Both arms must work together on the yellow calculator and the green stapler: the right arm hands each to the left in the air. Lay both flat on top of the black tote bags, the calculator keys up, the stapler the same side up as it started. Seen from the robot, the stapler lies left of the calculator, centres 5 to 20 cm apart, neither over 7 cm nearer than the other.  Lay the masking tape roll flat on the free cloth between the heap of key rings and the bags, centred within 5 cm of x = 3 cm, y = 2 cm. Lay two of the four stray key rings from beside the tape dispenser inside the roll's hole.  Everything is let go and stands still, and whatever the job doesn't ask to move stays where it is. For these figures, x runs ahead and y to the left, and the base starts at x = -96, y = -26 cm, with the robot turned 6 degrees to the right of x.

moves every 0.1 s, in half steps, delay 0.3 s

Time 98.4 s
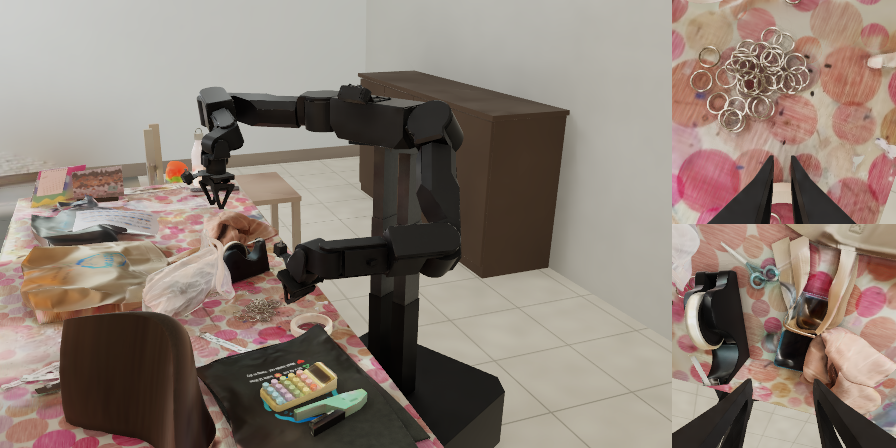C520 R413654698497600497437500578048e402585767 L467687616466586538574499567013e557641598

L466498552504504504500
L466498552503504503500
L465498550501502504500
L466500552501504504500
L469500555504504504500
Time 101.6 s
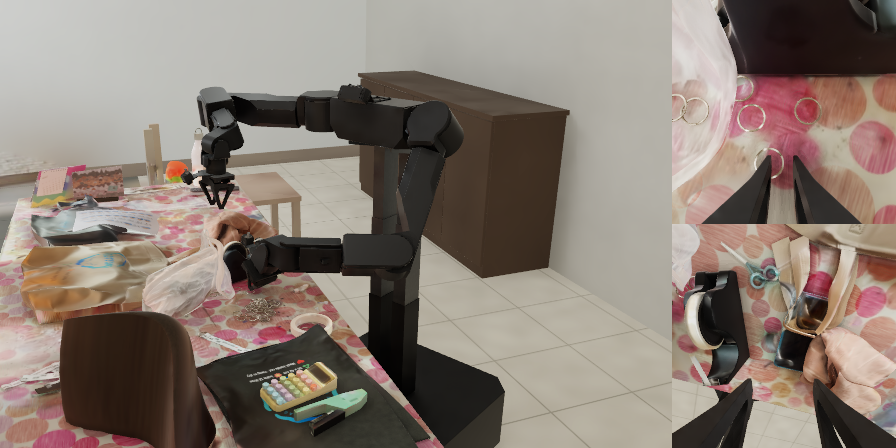C520 R413654698497600497437500578048e402585767 L442696652461582543575501566016e534655614

L501508501
L501508501
L501508501
L500500500
hold
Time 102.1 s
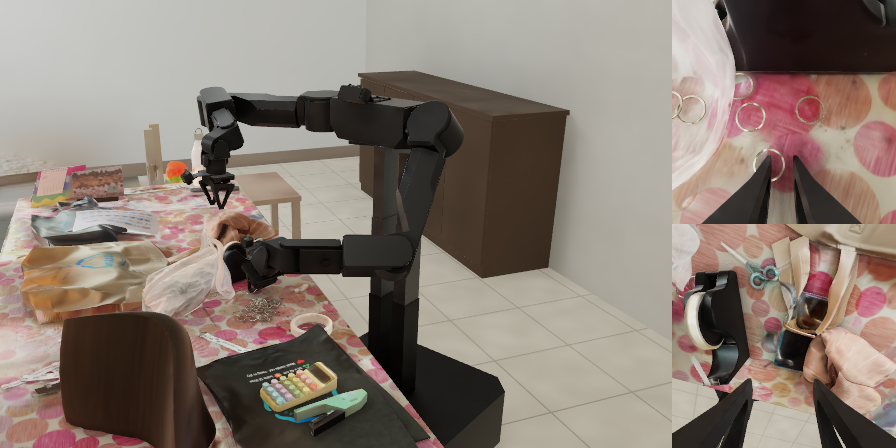C520 R413654698497600497437500578048e402585767 L441697651461581543575501566017e534655615

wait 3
L499502501
L499502501501500501484
L500502500501500501484
L501502499500500500494
hold
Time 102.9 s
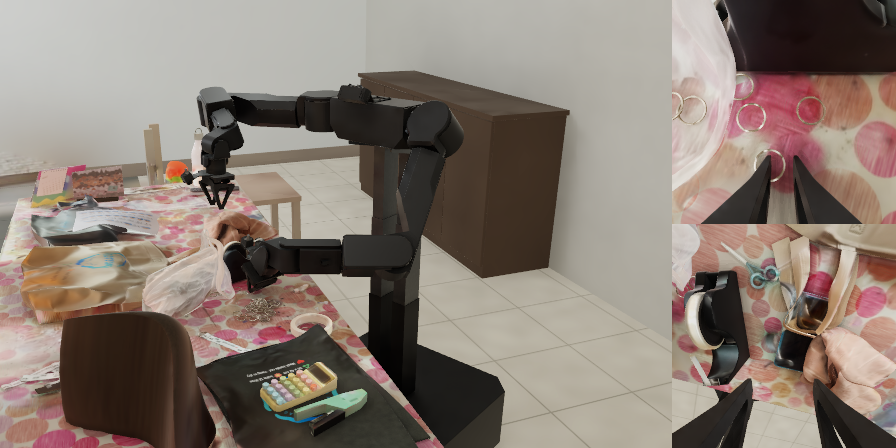C520 R413654698497600497437500578048e402585767 L441697652461581543575501566007e534655615

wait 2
L501486499
L501472499
L499448499
L497428497
L495442494497502508499
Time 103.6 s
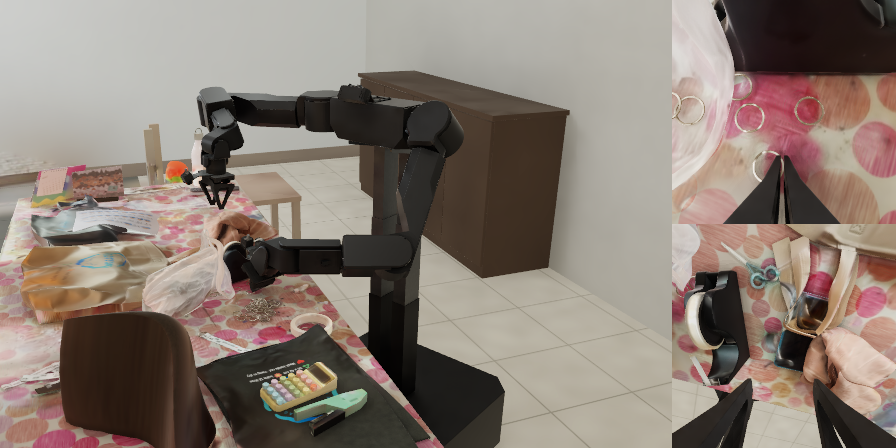C520 R413654698497600497437500578048e402585766 L442697652463582543575499566002e534655615

L489462488497500508499
L496484487
L499488487
L499488487
L498488489
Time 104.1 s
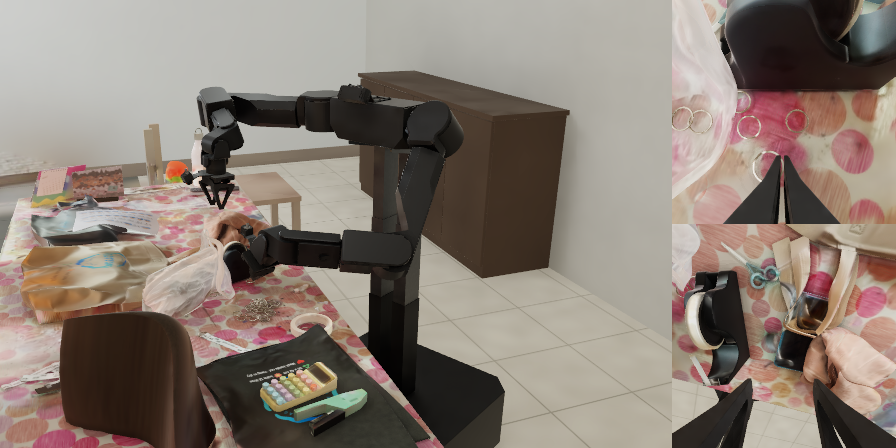C520 R413654698497600497437500578048e402585766 L442690654463582544575499566002e533654614

L499490490
L501494489
L503498492
L502500493
hold
hold
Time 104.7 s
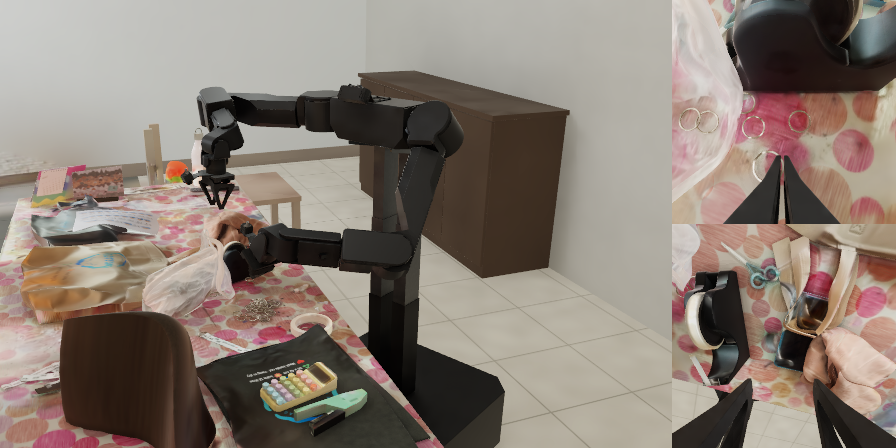C520 R413654698497600497437500578048e402585766 L442689653462581544575500566002e534654613

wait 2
L522498494
L542498487
L558500481
L563506486
L560506489
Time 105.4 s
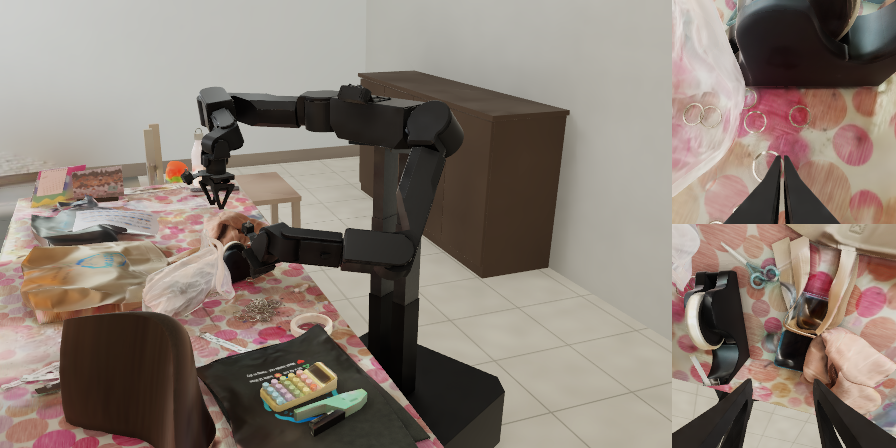C520 R413654698497600497437500578048e402585767 L444686650461581542575502566002e537653612

L557502486
L555504475
L555506472500500497499
L550508469
L546506467499502496499
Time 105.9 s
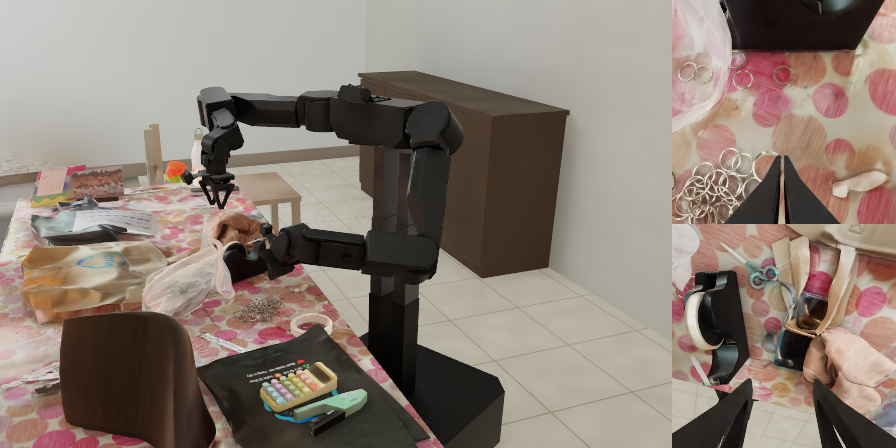C520 R413654698497600497437500578048e402585767 L457686644461582542575502566002e550653607

L540510461
L535508455497500497499
L531508448497496494499
L526504445
L523506439496498496499
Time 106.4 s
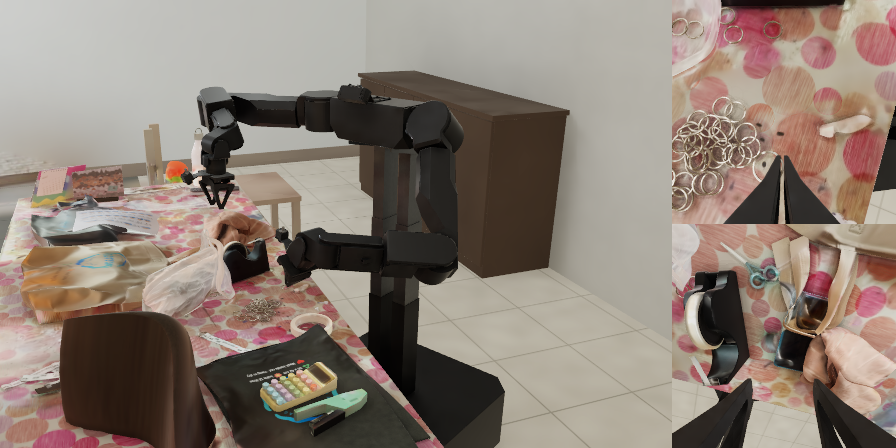C520 R413654698497600497437500578048e402585767 L468687634463583541576502565002e559649603

L525510435497496494499
L525510438497496494499
L525510438497496494499
L525508438497496494499
L525508435497494494499
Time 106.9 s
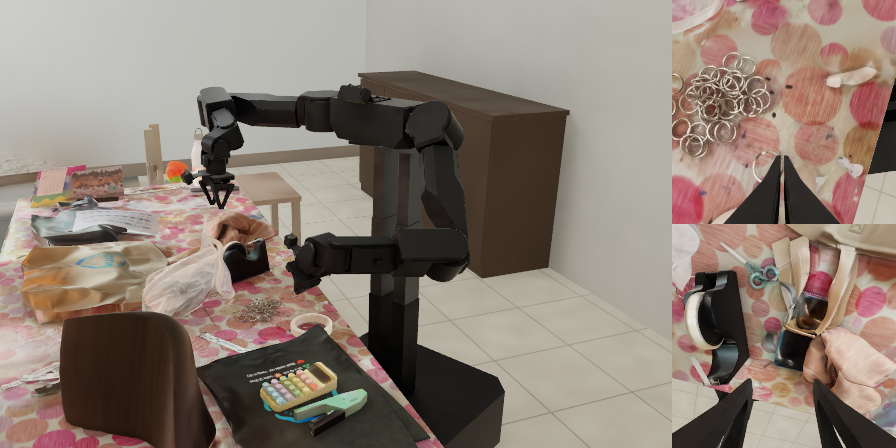C520 R413654698497600497437500578048e402585767 L474687622465585539576502565002e565644599

L525508435497494494499
L526510436497496494499
L526512436497496494499
L528512435497494494499
L523522445497494494499
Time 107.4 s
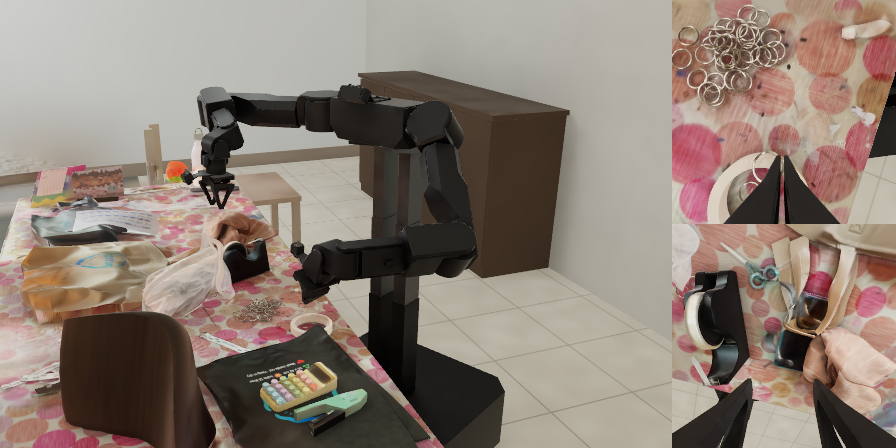C520 R413654698497600497437500578048e402585767 L480687609468587537577501564002e568639596

L518532457499496496499
L508538479
L500542497e493508504
L495548515e488510505
L499552517
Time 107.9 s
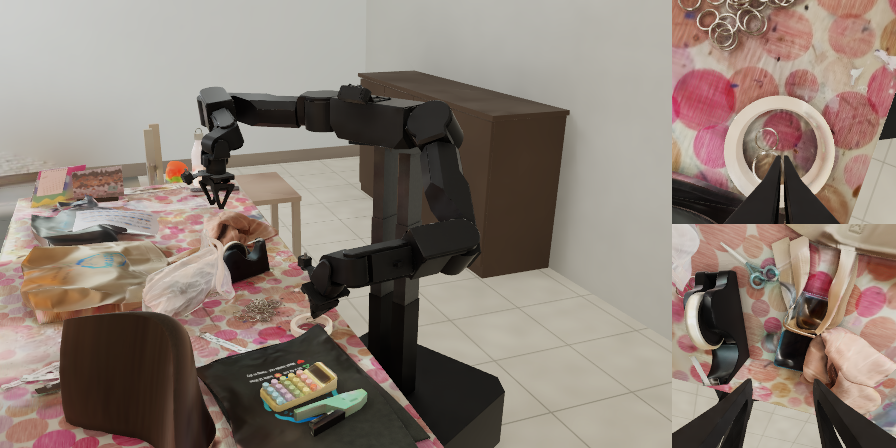C520 R413654698497600497437500578048e402585767 L485690595469589532575503566002e569638595

L496534514
L493522522506500497499
L495514518
L495514518
L495514518504502499514
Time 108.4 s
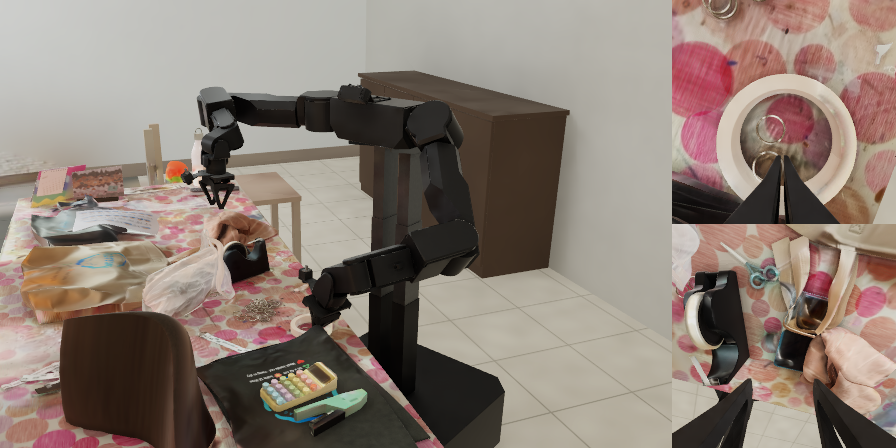C520 R413654698497600497437500578048e402585767 L485696595469589532575502566002e568638596

L495514518504502499513
L496514514504500499510
L498510507
L500506503
hold
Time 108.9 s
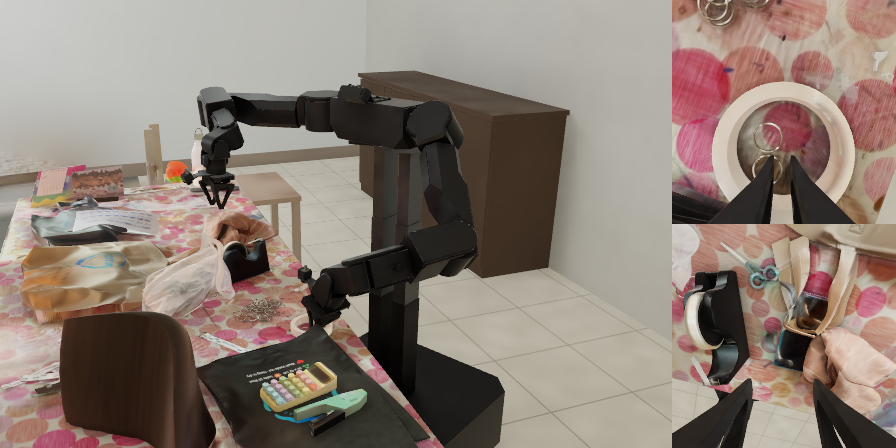C520 R413654698497600497437500578048e402585767 L485697597469589533575502566013e567639596

L501478501
L501454501
L516426491494502500505e529436469
L528398477493500501505e543414461
L556398463487502501511
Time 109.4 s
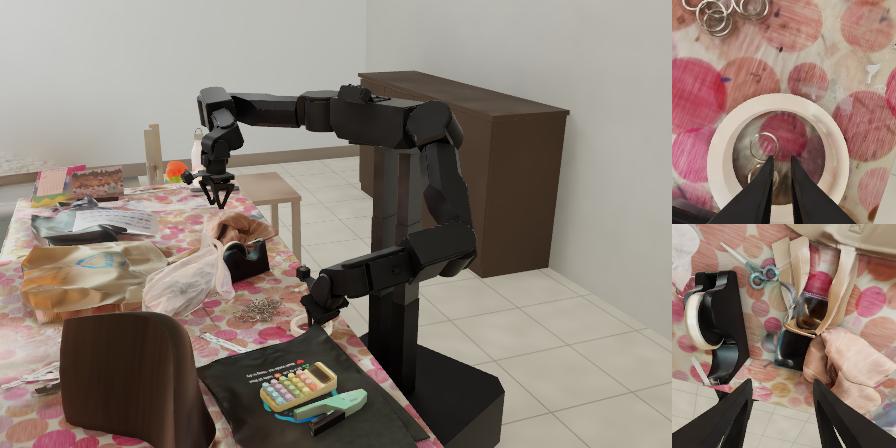C520 R413654698497600497437500578048e402585767 L484696600470588537575498566013e569637595

L569412475491502502509
L565432485494502500510
L553444484493502498507
L526460490494502503500
L513480494
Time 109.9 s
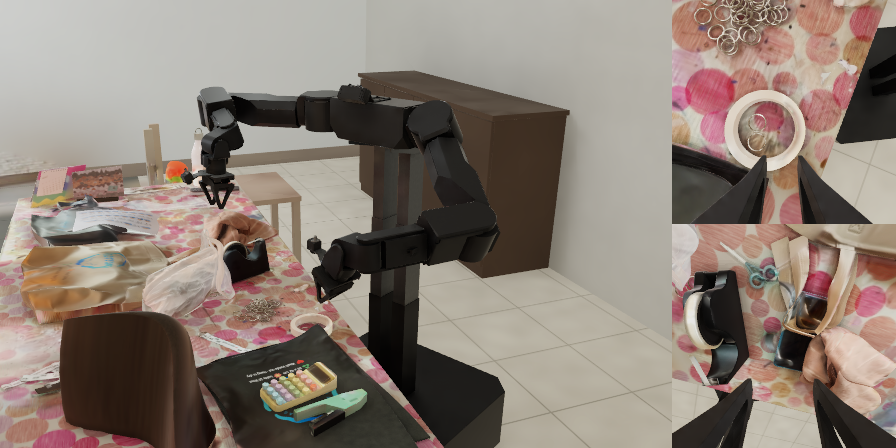C520 R413654698497600497437500578048e402585767 L494676597469588537575498567026e577624591

L509490495
L507492493
L507492493
L507492493
L507492493
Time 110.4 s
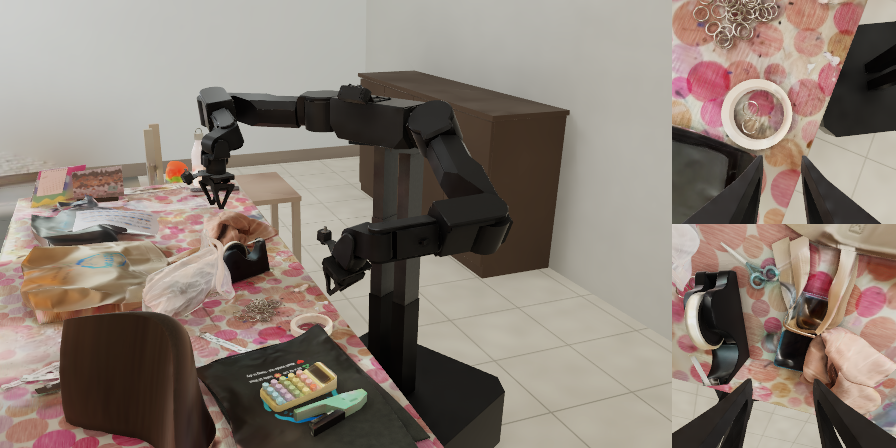C520 R413654698497600497437500578048e402585767 L497672596469588536575499566029e582620590

L505494493
L502494496
L499496499
hold
hold
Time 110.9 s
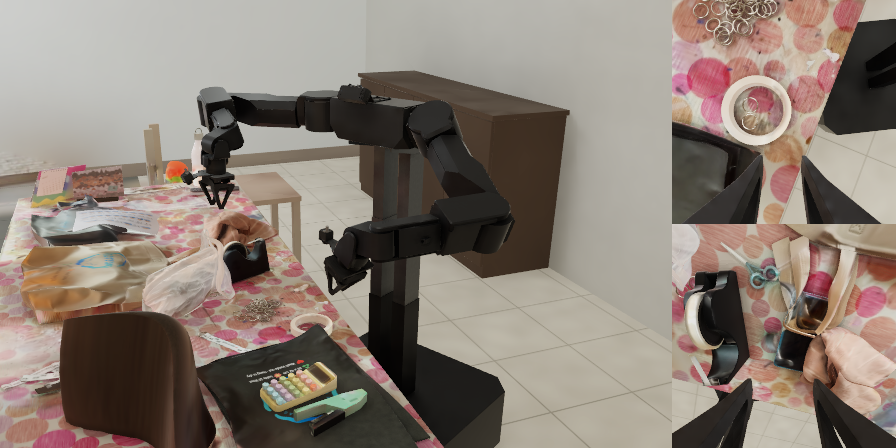C520 R413654698497600497437500578048e402585767 L498671596469589535575500566029e583619590

hold
hold
hold
hold
hold
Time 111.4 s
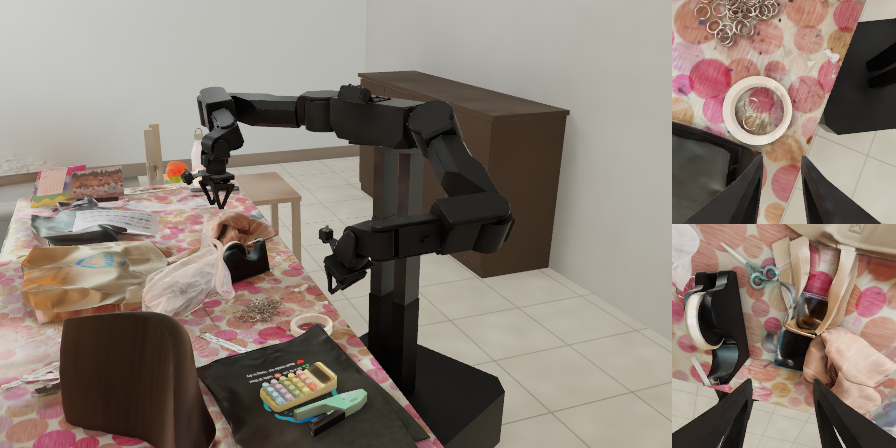C520 R413654698497600497437500578048e402585767 L498671596469589535575500566029e583619590

hold
hold
hold
hold
hold
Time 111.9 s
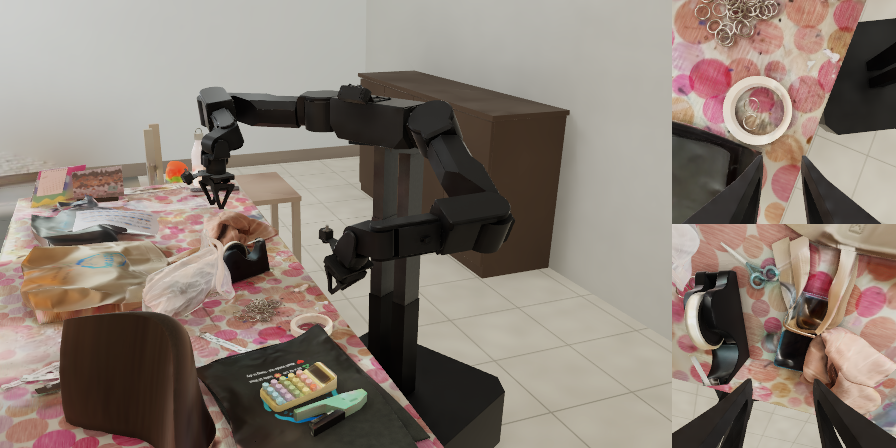C520 R413654698497600497437500578048e402585767 L498671596469589534575500566029e583619590

hold
hold
hold
hold
hold
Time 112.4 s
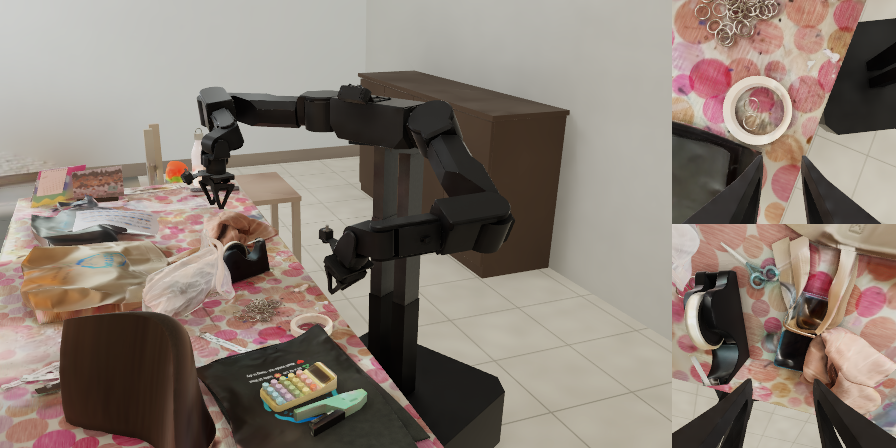C520 R413654698497600497437500578048e402585767 L498671595469589534575500566029e583619590

done
